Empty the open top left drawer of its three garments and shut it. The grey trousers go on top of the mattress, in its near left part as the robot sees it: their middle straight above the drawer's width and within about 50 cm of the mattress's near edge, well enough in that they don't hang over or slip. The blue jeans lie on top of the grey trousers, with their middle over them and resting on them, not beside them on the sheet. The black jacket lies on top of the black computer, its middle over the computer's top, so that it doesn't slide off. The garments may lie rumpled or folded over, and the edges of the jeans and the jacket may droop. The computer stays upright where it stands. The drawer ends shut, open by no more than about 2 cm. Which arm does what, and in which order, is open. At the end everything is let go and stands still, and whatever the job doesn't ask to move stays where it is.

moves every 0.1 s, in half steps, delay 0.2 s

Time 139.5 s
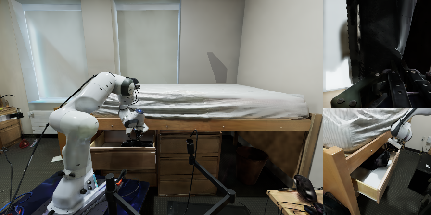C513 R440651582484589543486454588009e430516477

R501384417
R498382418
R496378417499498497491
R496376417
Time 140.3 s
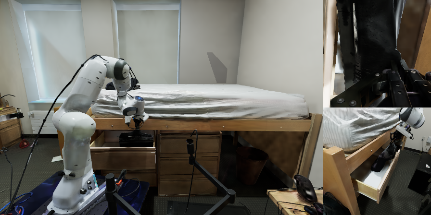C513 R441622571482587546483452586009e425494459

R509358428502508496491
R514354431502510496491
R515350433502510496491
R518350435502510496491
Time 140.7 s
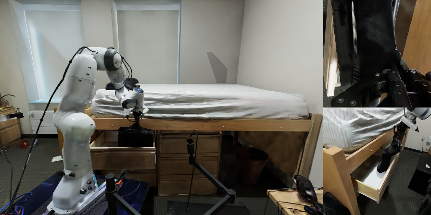C513 R441605566482587547483451585009e417484447

R520350436502510496491
R519352438502510496491
R520354440502510496491
R520354440503512495491
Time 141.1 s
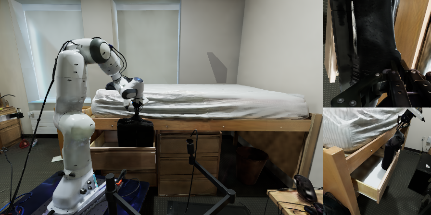C513 R443586561483586548484450585009e408478436

R517392450502510496491
R514430460502508496491
R510464469501508498491
R505486473498506499491
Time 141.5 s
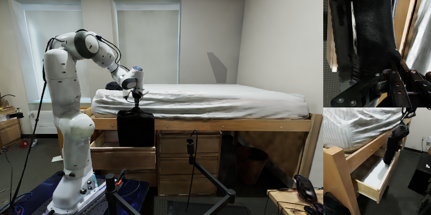C513 R445569557485586549485449585009e402476427

R503492477
R504488480
R503484481
R501484485
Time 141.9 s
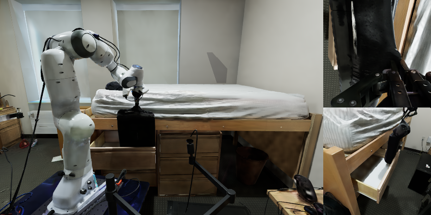C513 R445569556486586549486450585009e400475425

R498488490
R498494495
hold
R501504503
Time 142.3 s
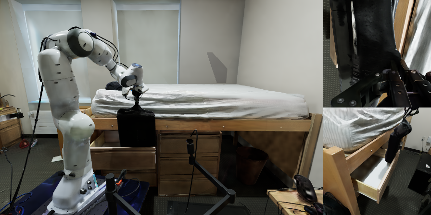C513 R445567554487586549487449585009e399475423

R500504504
R502504505
R501502507
R501502507
R518472487500514496491
R533440468497526492491
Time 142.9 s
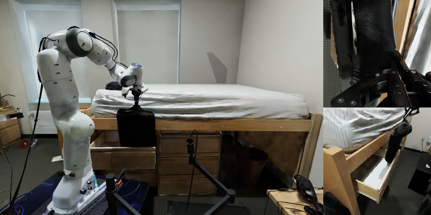C513 R445567553487586549487450585009e398475422

R552426453498536490491
R563424441498540490491
R554442440499536493491
R559466436498536495491
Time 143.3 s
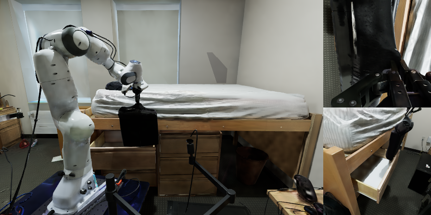C513 R452560550497587549498451587009e395475419

R563486436499538497491
R564496439498536499491
R572500441498536499491
R576498443499538497491
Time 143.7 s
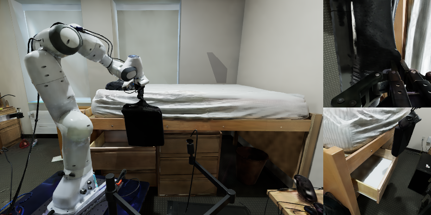C513 R461556541507588547514452587009e390475415

R575496447501538498491
R578496446502538496491
R581494445502538496491
R577494448502538496491
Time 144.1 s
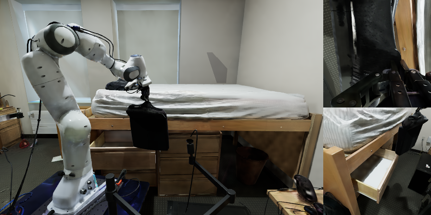C513 R472556533514589544531454583009e389475414

R579496449503538495491
R581498450503540495491
R577500452503536495491
R577504452503538495491
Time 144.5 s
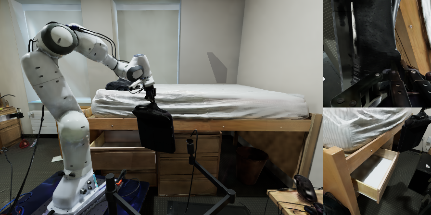C513 R484556524522589540546455576009e389475415

R580508456502538496491
R575510460502536496491
R579516465502532496491
R584518465503530495491
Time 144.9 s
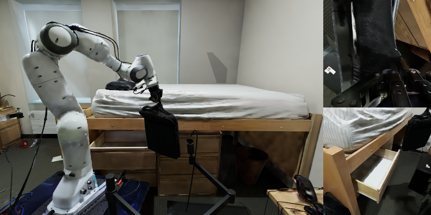C513 R494558515529590534561455566009e389475416

R586520466503528495491
R589522468502524496491
R590524471502520496491
R592524472504518497491
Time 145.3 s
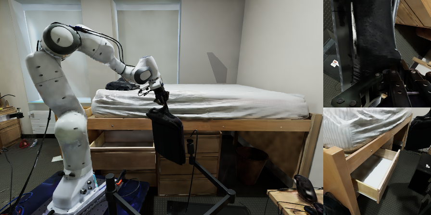C513 R505561507534590528570456556009e393475419

R575518486505512496491
R575520486505512496491
R578524485505512496491
R586528478505514496491
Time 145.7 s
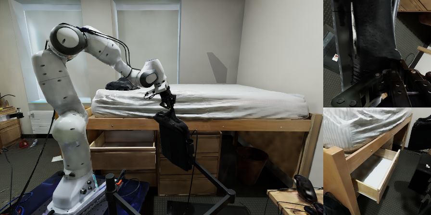C513 R515565501537590525575456550009e399475421

R574522485504510497491
R579526483504510497491
R582528482504512497491
R588532479503514495491
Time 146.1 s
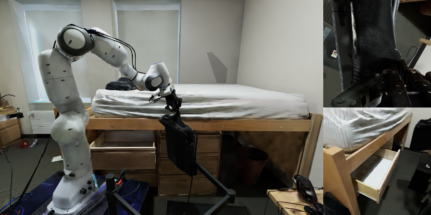C513 R524570495538590522578456544009e405475422

R575526487503510495491
R577530486505510496491
R580530486505510496491
R588534479505512496491
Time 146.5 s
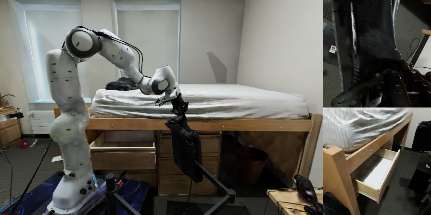C513 R534575489540590519581456539009e413476423

R575526486505510496491
R578530485504510497491
R581532484505512496491
R589534481505512496491
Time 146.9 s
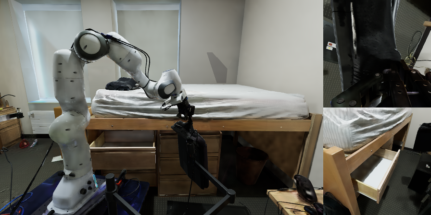C513 R543580484541590516583456533009e422478423

R575528487505510496491
R577532486505510496491
R582532487505510496491
R589536481503512495491
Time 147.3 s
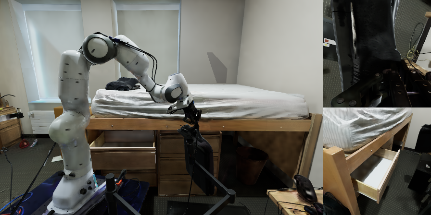C513 R552585478542590513586456527009e430481424

R575530490503508495491
R578532489503508495491
R580536490505510496491
R586538487505512496491
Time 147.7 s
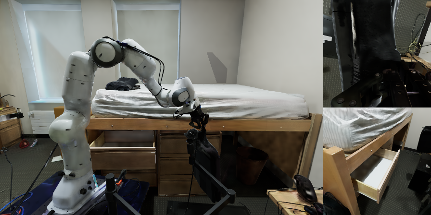C513 R562591472543590509587456521009e437485424

R574532494505508496491
R577534491503508495491
R581536488503510495491
R588538483503512495491
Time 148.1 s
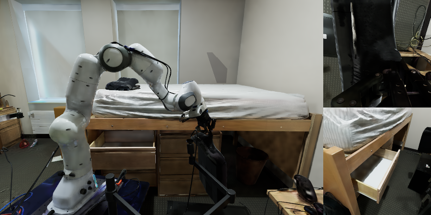C513 R571596467543590507589456515009e445490425

R575532490502508496491
R578536489502510496491
R582538487502510496491
R586542482502512496491
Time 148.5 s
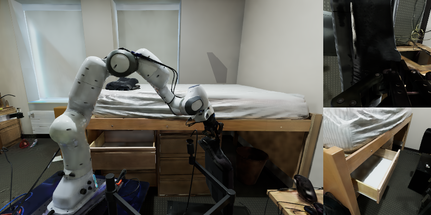C513 R580601462545589504589455509009e452495426

R572536488501510498491
R575538487501512498491
R578540485501512498491
R582542482503514499491
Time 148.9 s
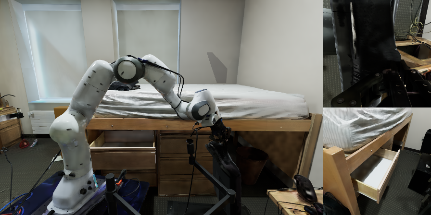C513 R590606456546589501589454503009e458502427

R572538488503510499491
R565536492503510499491
R558532497504508500491
R555528499504508500491
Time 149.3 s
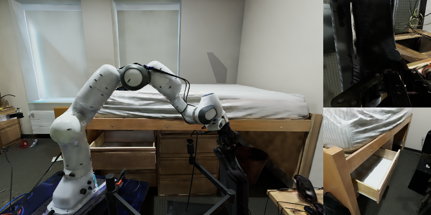C513 R599611451546589497589454498009e464509428

R549524501504506500491
R542522502504506500491
R536520505
R531518505
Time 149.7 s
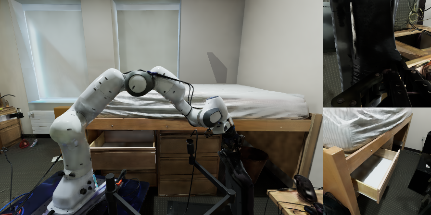C513 R605613449546589495588454494009e468515428

R528516506504502502491
R527516505
R527516505504504500491
R521514507
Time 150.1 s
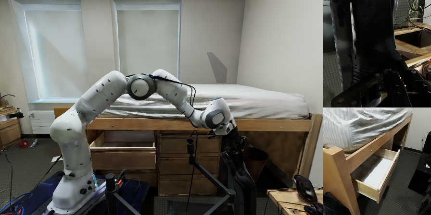C513 R607615447546589494588454493009e470519428

R516514508
R512512511
R509508514
R509508514
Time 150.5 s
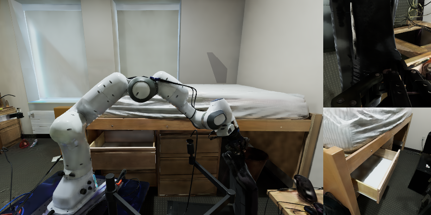C513 R609616447546588493588453491009e471521428

R507506513
R505508512
R503506511
R501504507
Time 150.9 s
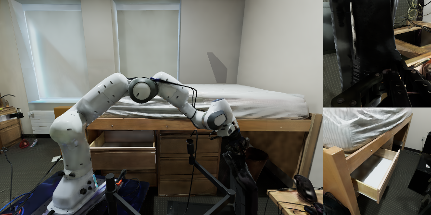C513 R610616447546588494588453489009e471522429

hold
hold
hold
hold
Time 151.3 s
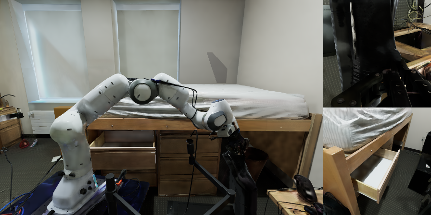C513 R610617448546589495588454490009e472523429

hold
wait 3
R504528497
R509558496
R514574496
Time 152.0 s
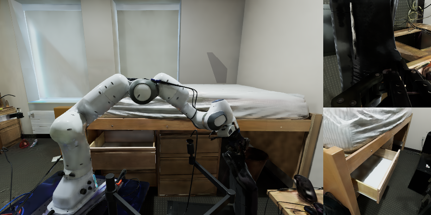C513 R610617448546589495588454491009e472524429

R517592498
R521598502
R522588505
R502580510501498494491
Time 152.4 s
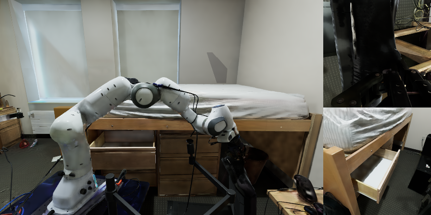C513 R610629447543590494589456490009e474529429

R475580514
R451586520501498498491
R449568519
R439564517
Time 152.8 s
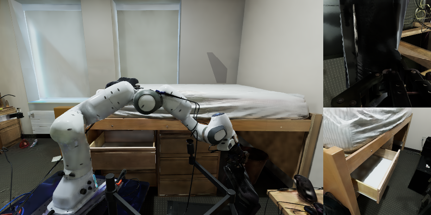C513 R609639447545589495589455492009e476535430

R432558514503504499491
R421560513
R430546508504504500491
R423546509504504500491
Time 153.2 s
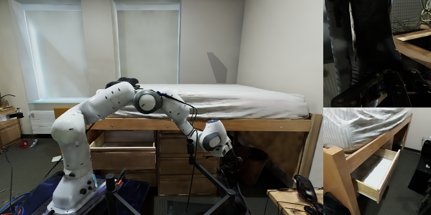C513 R602649449544590495590456493009e475535433

R418544506504504500491
R408548508504506500491
R419538507504506502491
R417540508504504502491
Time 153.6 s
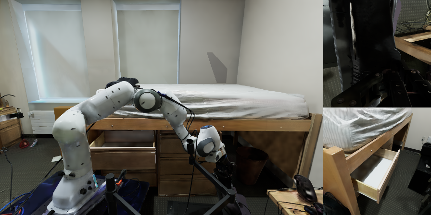C513 R593657450543590495590456493009e474535436

R414542509
R408548508504504502491
R420540505504504502491
R418542506504504502491
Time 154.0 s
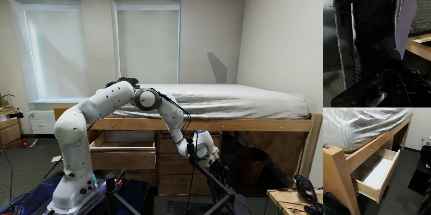C513 R584665451542591495590458493009e473534439

R418548506504506502491
R410556507504506502491
R422548506
R420554505504504502491
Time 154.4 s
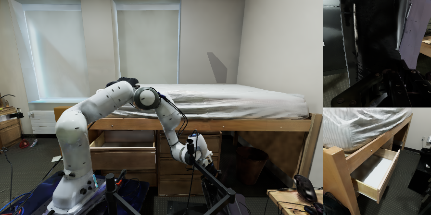C513 R575671452540591495591459493009e472535442

R418558504
R412566503504504502491
R427554502
R424556503
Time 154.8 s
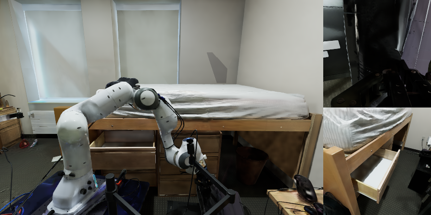C513 R566679454539592496592461493009e471536446

R420560501502504501491
R413568502504504502491
R425558501
R423558500504504502491
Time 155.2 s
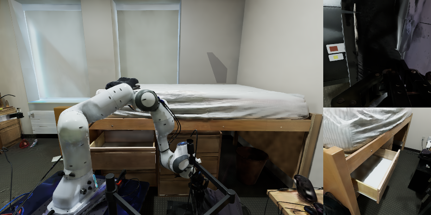C513 R557687455537593496592462493009e470540450

R422558502
R427552502504504502491
R424552503
R426548504503504504491
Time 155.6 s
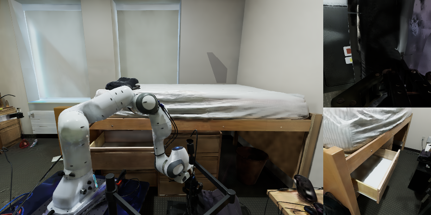C513 R549695455536593496593464492009e469544453

R428546503
R443536501
R448532500
R453528500
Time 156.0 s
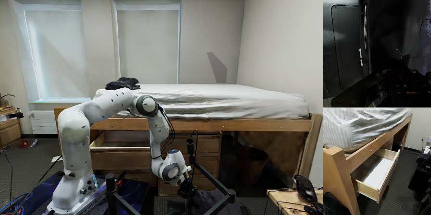C513 R542700456534594496594466492009e468547455

R453526500
R453524500
R453524500
R453522500504504502491
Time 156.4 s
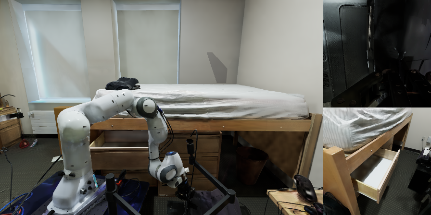C513 R539703456534594496594465492009e467549457

R453524500
R451524499
R454522501
R457520500
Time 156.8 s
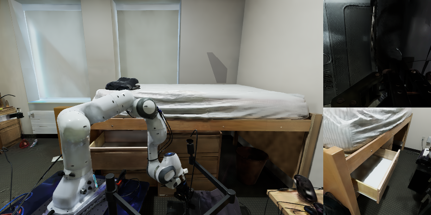C513 R537704456534594496594466492009e467550458

R462516500
R464514499
R464514499
R464514499
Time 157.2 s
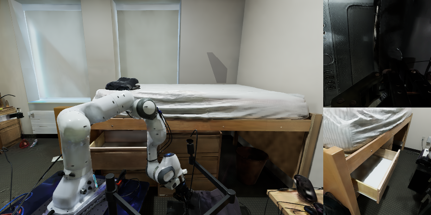C513 R536705456534594496594466492009e467551458

R467512498
R474510498
R484506496
R495502497
